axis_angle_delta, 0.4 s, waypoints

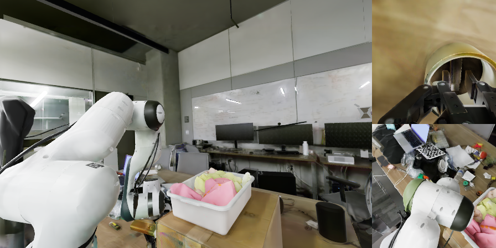R 422 208 20, 0 0 -100, -20 98 0, 24. Camera -89 -382 616, 81 58 1, 58 -81 -6

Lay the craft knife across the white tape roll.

position: 0.1 0.0 -0.1; rotation: -0.75 0.62 0.24 0.6; gripper: 2.4
